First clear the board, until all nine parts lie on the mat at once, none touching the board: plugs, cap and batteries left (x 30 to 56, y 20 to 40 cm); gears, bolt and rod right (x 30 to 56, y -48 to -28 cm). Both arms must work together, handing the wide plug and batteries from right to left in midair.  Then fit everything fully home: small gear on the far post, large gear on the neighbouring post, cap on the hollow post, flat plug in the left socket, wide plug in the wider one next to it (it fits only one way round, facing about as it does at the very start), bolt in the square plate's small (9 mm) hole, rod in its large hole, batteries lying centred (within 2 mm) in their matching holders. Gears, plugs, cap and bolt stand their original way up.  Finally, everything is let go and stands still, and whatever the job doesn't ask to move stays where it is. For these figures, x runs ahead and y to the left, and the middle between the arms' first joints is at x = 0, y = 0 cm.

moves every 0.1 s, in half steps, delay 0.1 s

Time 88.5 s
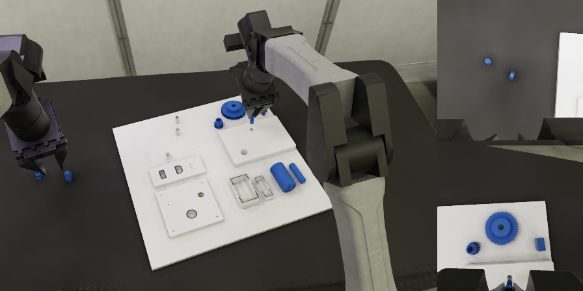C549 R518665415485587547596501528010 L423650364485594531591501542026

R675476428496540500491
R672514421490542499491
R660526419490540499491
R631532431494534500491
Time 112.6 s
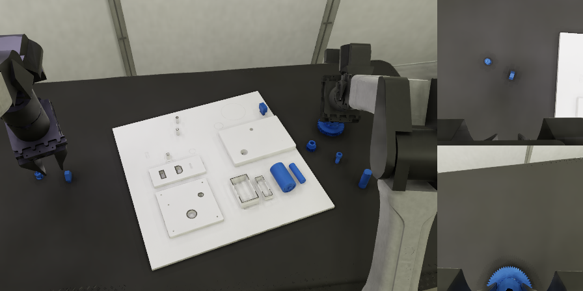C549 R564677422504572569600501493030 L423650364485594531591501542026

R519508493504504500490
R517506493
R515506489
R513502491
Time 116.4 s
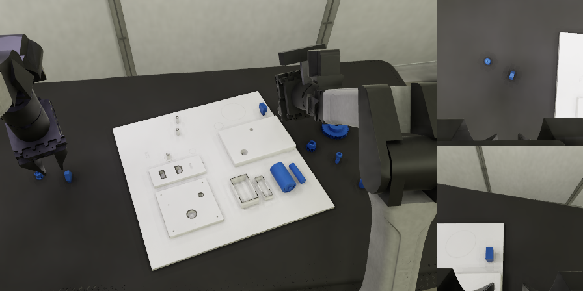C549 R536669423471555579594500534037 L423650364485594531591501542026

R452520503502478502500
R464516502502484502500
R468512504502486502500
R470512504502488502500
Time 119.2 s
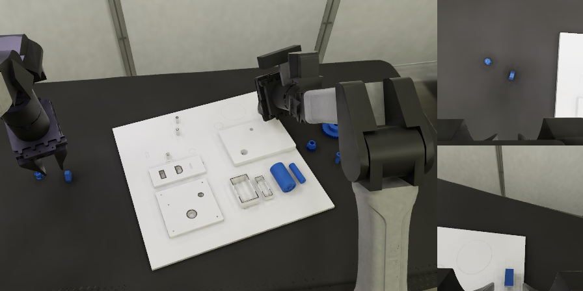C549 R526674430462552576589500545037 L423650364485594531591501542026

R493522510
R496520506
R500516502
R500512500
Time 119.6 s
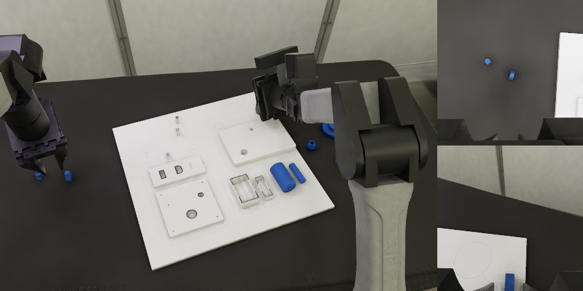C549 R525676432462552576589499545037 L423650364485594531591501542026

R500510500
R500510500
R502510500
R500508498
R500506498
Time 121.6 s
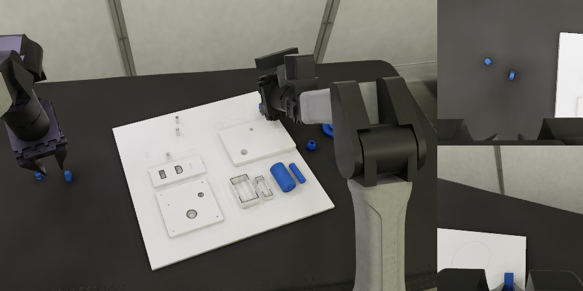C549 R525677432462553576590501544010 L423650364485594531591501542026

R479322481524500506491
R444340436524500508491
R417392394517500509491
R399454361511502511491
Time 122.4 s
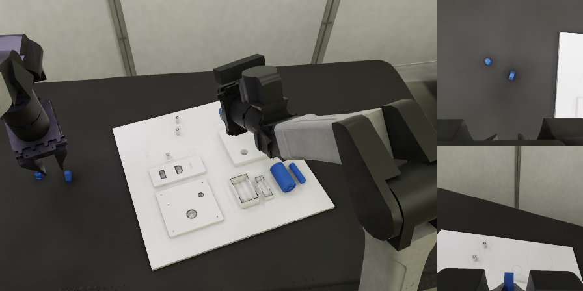C549 R498658404455538581587500549010 L423650364485594531591501542026

R425472371517514511491 L543474509506500500500
R430476373517516509491 L590458510508500499513
R434478375515516509491 L619444512512498499513
R449476392515518509491 L628446509512494499510
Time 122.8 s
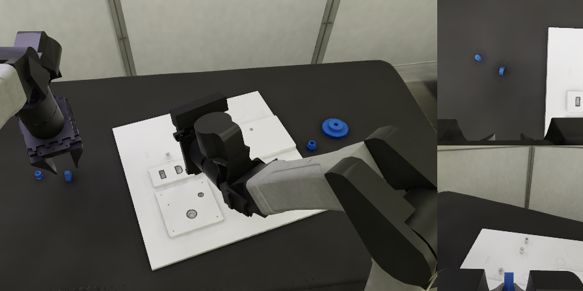C549 R479656381452529583587500550010 L433648364486594532592501538037

R464470409515518509491 L620458506508490499500
R486470439513520509491 L604478503504488498500
R499476458512518507491 L596496505500486500500
R515484481508516505491 L590510504496488502500
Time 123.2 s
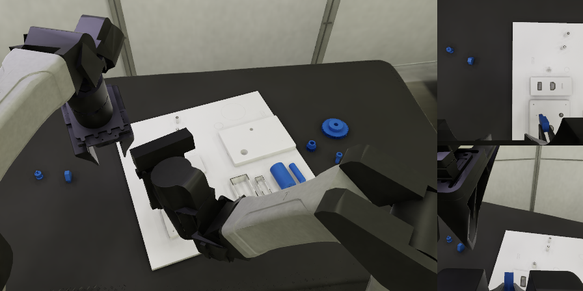C549 R467653365453520586588500548010 L454641363488593535593499537044

R523494492504512500491 L588512506498488502500
R524500498500508498491 L569508511502488502500
R520500497 L553504512502490500500
R518500495 L527498512504490500500
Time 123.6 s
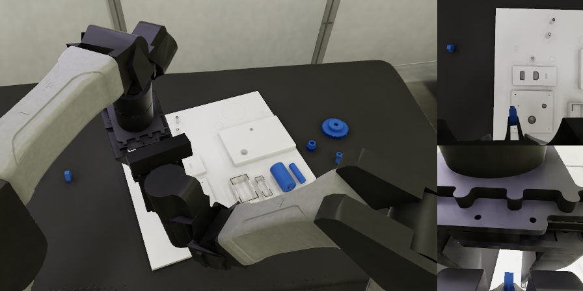C549 R467652364457517589590500544010 L468643362486594532593501538044

R516500495 L511498511504492500500
R514498495 L503498508502494502500
R508490497 L502498506
R504488498 L504498506
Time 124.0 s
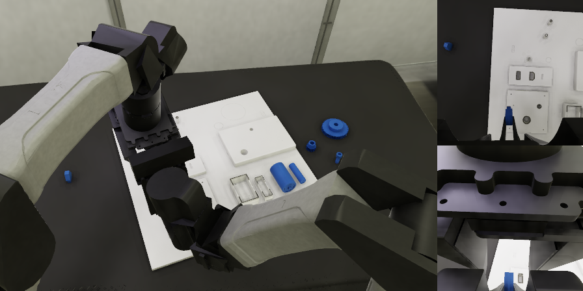C549 R469653364458519589590499543010 L470643363485594532591500540044

R502492500 L504500506
L504502504
hold
hold
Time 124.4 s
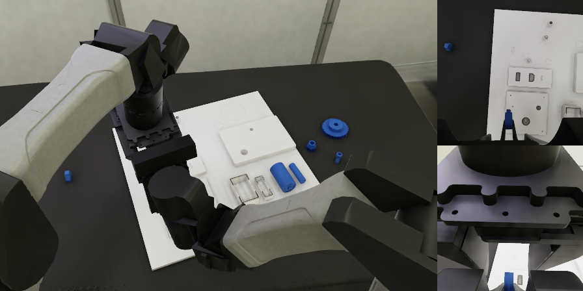C549 R469652364458518589590500543010 L470643364485593532591501541044

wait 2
L498512506
L495524512
L491534513
L487542509
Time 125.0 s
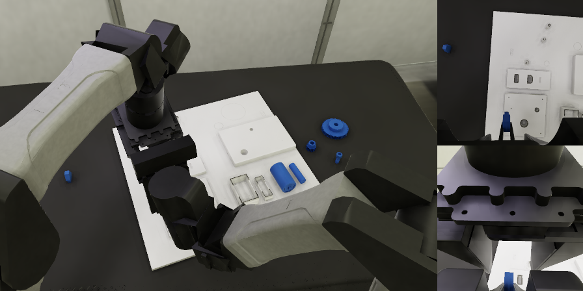C549 R469652364458518589590500543010 L471643365485593534591499542044

L484546501492500503500
L484540499492500503500
L482538499494500502500
L480536501494500502500
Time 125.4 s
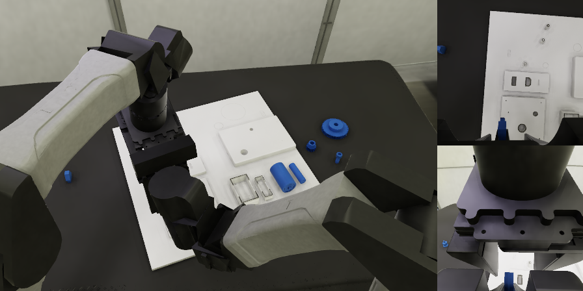C549 R469652364458518589590500543010 L471647367485593535591499542044

L478536499494500502500
L480534501494500502500
L482534499494502502500
L482528497494502502500
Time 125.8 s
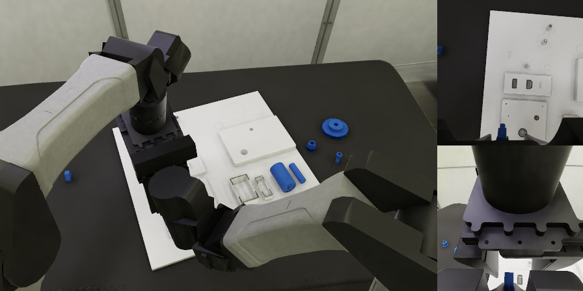C549 R469652364458518589590500543010 L471649368485593535591499542044

L482526493492502501500
L482522493492500501500
L484522493494500502500
L484522493494500502500
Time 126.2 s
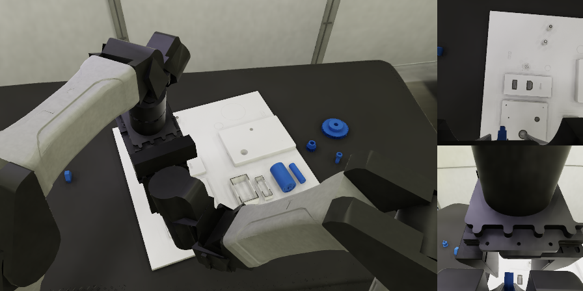C549 R469652364458518589590500543010 L470650368485593535591499542044

L488518495
L494508498
hold
hold
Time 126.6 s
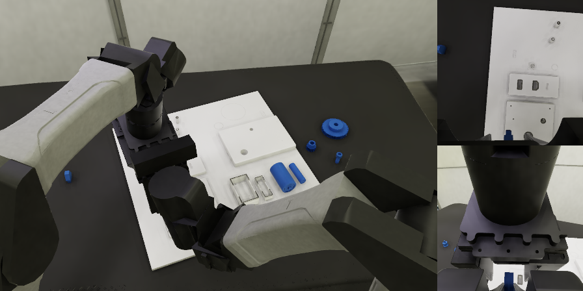C549 R469652364458518589590500543010 L468653367484593532591501542044

hold
hold
hold
L500498500500500500460
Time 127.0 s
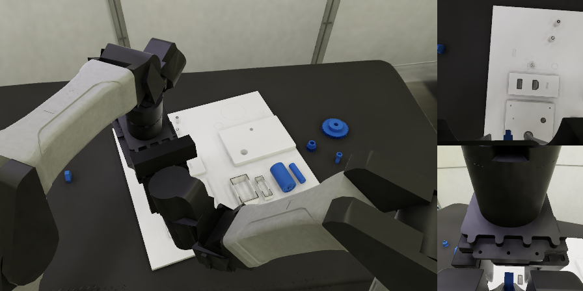C549 R469652364458518589590500543010 L468653367484593532591501542044

L500498500500500500460
L500498500500500500472
L500498500500500500491
L500498500500500500491
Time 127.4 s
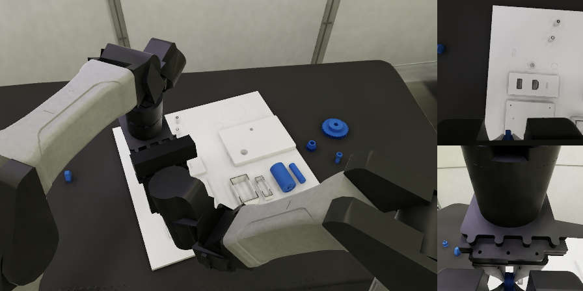C549 R469652364458518589590500543010 L468653367484593532591501542009

L500498500500500500491
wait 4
R500500500500500500519
R500500500500500500519
R500500500500500500518
hold
hold
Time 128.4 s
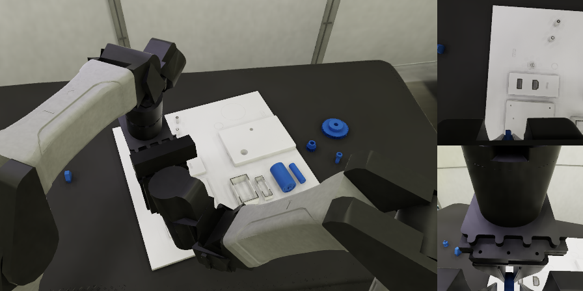C549 R469652364458518589590500543029 L468653367484593532591501542009

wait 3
R507496486
R512494473
R519484459502502502500 L478506501496504498491
R521472449504502506500 L456514501490508497491
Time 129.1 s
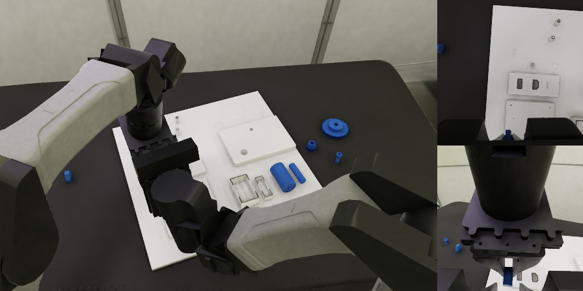C549 R470652361457518588590499544029 L468653367485594532591501542009

R523468457503504508500 L410530500482516495491
R522468469503506508500 L380544496474524494491
R545478491498508506500 L362556493470532492491
R566488506494508506500 L362560495470538492491
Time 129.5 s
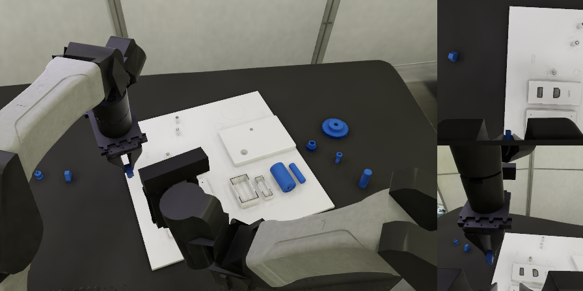C549 R473647354455516588589501545029 L452656369488596525592502539009

R603512525488506501506 L373576487467542490491
R630534541482504497506 L381584482465542490491
R645564542473502488507 L407578484471538490491
R642576536467496484500 L426566493481532491491
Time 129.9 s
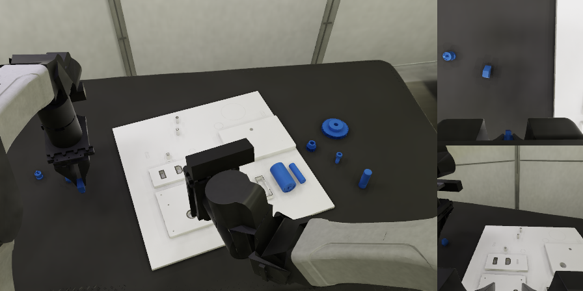C549 R494650359463524590593502538035 L429668367495600507596503527009

R636576527465490484508 L456544503490526493491
R635572523463486483506 L472532506496520496491
R617562514467482486500 L483524509500514496491
R599552511473480488500 L489522509500510498491
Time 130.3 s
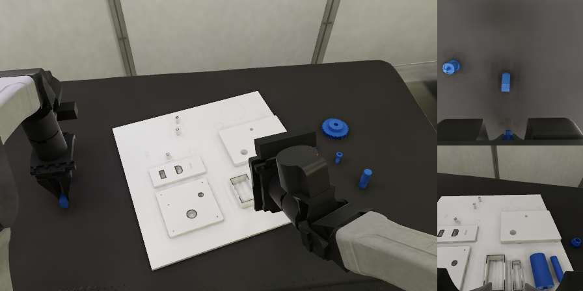C549 R523664365474546585596500529043 L421677365499600498599502516009

R564532508482478493500 L491524509502506498491
R543522509486480495500 L495526510
R515504511494482498500 L497520508
R501490516500486498500 L498516500
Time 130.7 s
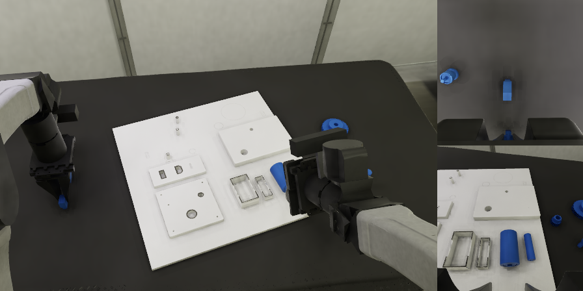C549 R537671365473558577595501532043 L420679366499600499599501514009

R493484518504490498500 L500516496
R497486518504494498500 L500514496
R501488516 L500514496
R501488516 L501514492
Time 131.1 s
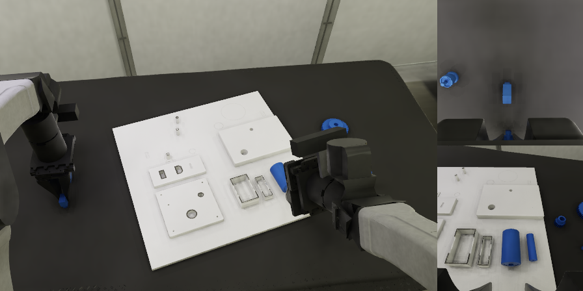C549 R536671365469558575593502537043 L420679367499600501599501513009

R503488514 L500510494
R501494508 L500506496
hold
hold
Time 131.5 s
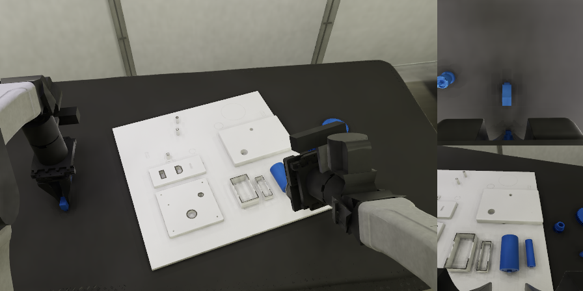C549 R536670367469557576592501538043 L420681367500600499599500513009

hold
hold
R493508516 L500498500500500500516
R486516529 L500496500500500500516
R479526541 L500496500500500500515
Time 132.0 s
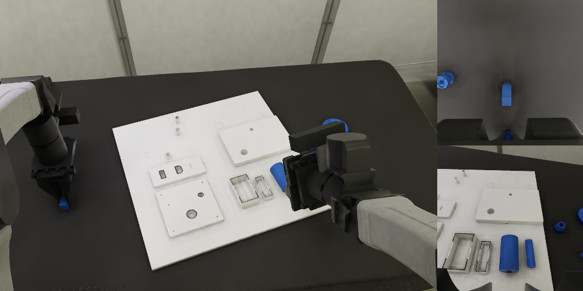C549 R536671368469558575592501538043 L420681367500600499599500513019

R477528543500500500500 L498498500
R480520527 L498498500
R484520523
R484518523
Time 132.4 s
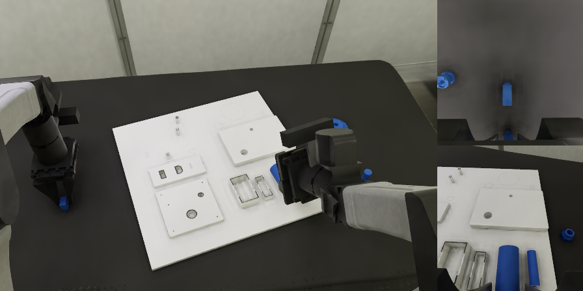C549 R534675374468558575592501539043 L419681367500600499599500513025

R487516519
R489510507 L500488500
R492502503 L500480500502500500500
R492498503 L500474502
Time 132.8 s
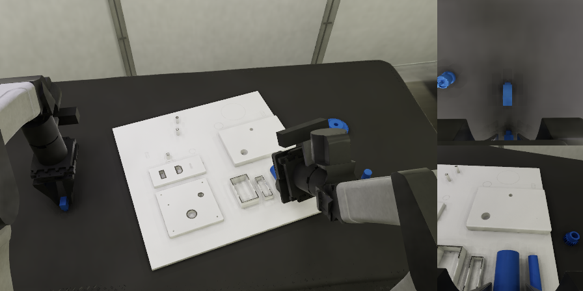C549 R533678377468558574592500540043 L419681367500600499599500513025

R492498503 L500472504
R492498501 L499466508506500502500
R492498501 L499462512508500503500
R494498502 L499456514510500503500
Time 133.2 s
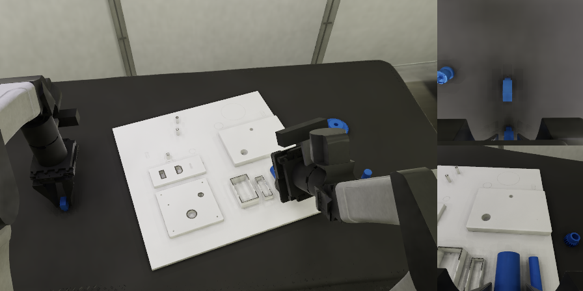C549 R533678377468558575592500539043 L420680365500600497599500513025

L499452518512500503500
L497454522514500503500
L496456524514500503500
L499458522514500503500
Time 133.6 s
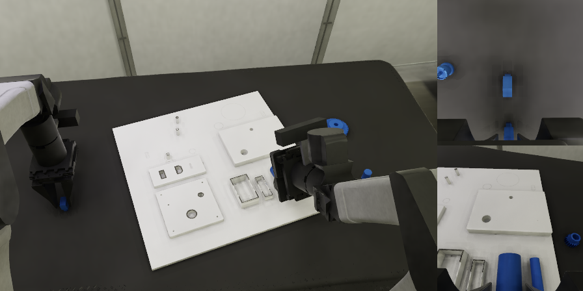C549 R532678377468558575592501538043 L420680364500600495599500513025

L499458522514500503500
L499460520514500503500
L499460520514500503500
L499464518512500503500
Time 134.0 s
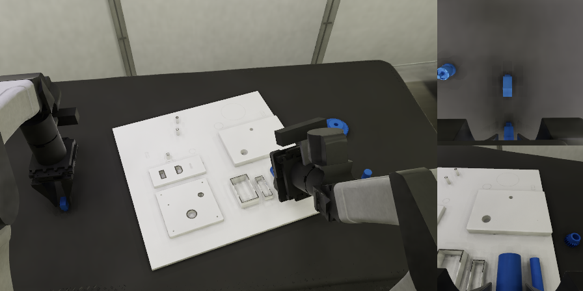C549 R532678377468558575592501538043 L420679365500600496599500513025

L499472514510500503500
L500486506
hold
L500504498
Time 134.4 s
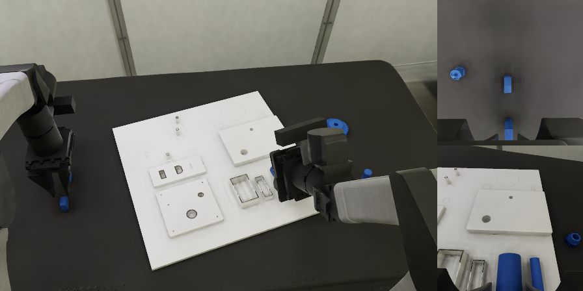C549 R532678377468558575592501538043 L419674367499600502599500513025

L502504498
L502504498
L500504498
L500504498
L500504498
L500504498
L500504498
L500504498
R500500500500500500475 L500504498
R500500500500500500475 L500504498
R500500500500500500487 L500504498
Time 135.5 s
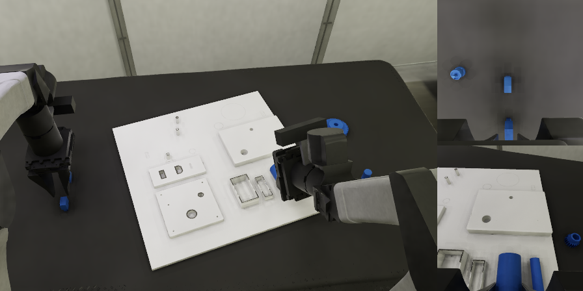C549 R532678377468558575592501538030 L419674367499600502599500513025

R502500500500500500489 L500504498
R500500500500500500489 L500504498
R502500500500500500489
L500504498
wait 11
R498458504512500503490
R497414508524500504490
R491392507526500506490
R486390505524500506490
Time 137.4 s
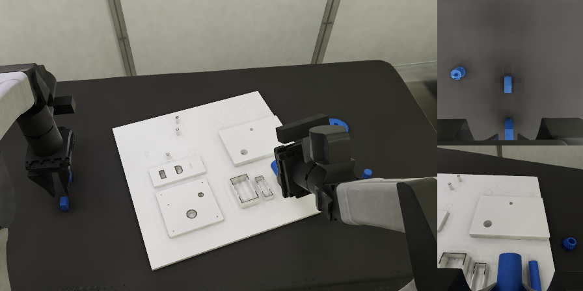C549 R532674377468555577592500538029 L419674367499600502599500513025

R437430488508498505490 L499460508508500501500
R394460469498498506490 L501416516516500501500
R366470461503500510490 L529366510528490504509
R368468465513508513490 L557324512544482507509
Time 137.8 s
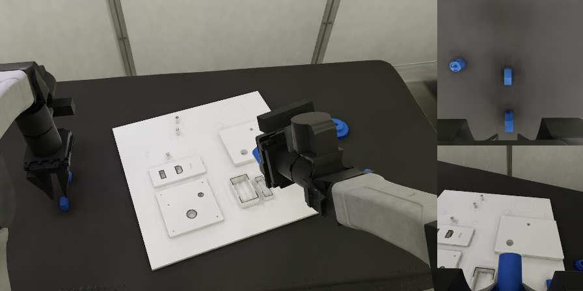C549 R519662375462550578589499545029 L420671365500600499599500513027

R370462473521514515490 L600334503551470510522
R373466475521516515490 L630364501553462510517
R382476474519518513490 L635410497544460507521
R387480474517518513490 L625446494534458506511
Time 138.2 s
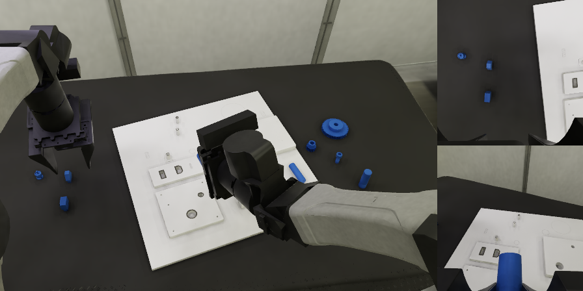C549 R492656368455537581587499549029 L436649364494598521597501523056

R407486480515518511490 L610466503526464504506
R423488483515516509490 L604466505524468504500
R449490490512516507490 L600470509520476501500
R462492493508512505490 L599476511514482499500
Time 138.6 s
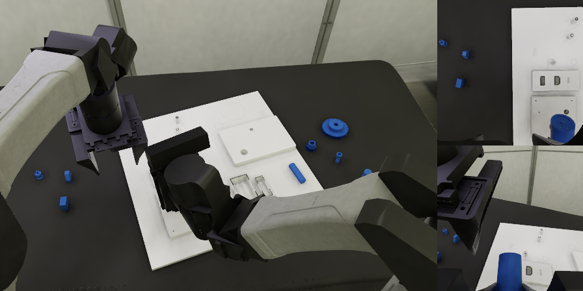C549 R473654363454526585588499547029 L456646362486595528594503535065

R484492501506512504490 L583482518512488499500
R494494502504508504490 L567490519508490499500
R502496502500506504490 L539488517508492499500
L521482517510494497500
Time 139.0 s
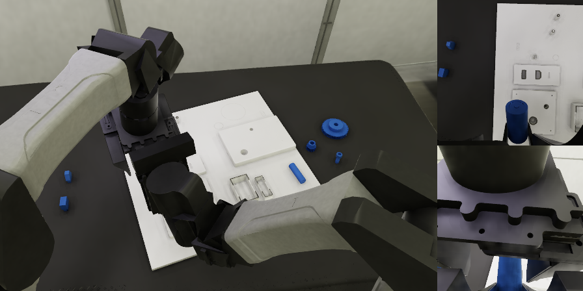C549 R470653363457523587590499544029 L468646362484594529592504539065

L511480515510496497500
L509480515508498497500
L509480515508500497500
L511480515508500497500
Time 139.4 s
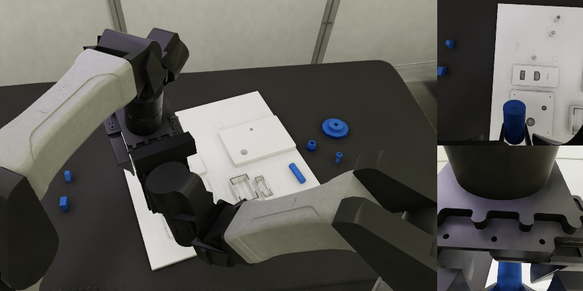C549 R470653363458523588590500543029 L469646363483594530591503542065

L509484511506500496500
L506492504
L504498500
hold
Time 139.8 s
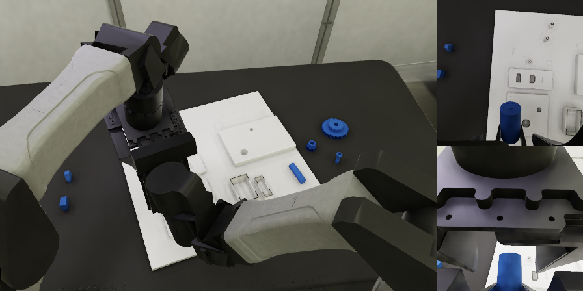C549 R470653363458523588590500543029 L470644364484593533591501542065

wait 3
L498512506
L495524512
L493534514
L488544503494500504500
L486548497490502505500
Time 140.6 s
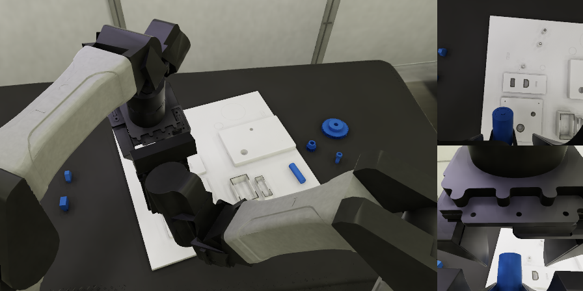C549 R470653363458523588590500543029 L471644367486592537591497542065

L484544495490502505500
L484540497492502505500
L482538497492500505500
L480540499492500505500
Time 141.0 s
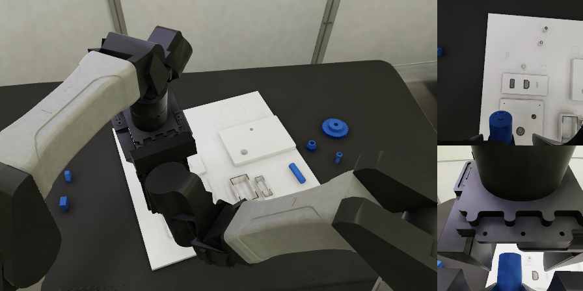C549 R470653363458523588590500543029 L472647368486592536591498542065

L478542499492500505500
L478540497492500505500
L476534494492500505500
L478528493492500505500
